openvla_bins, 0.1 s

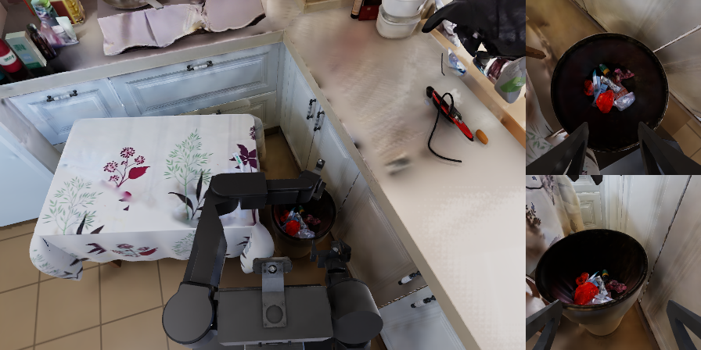R 244 257 1173, -5 -62 78, 100 -5 3, 99. L 187 61 1207, 15 26 95, 88 40 -25, 47. Camera 1054, 1 -53 -85

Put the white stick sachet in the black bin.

128 128 128 128 128 128 253 128 128 128 128 128 128 123
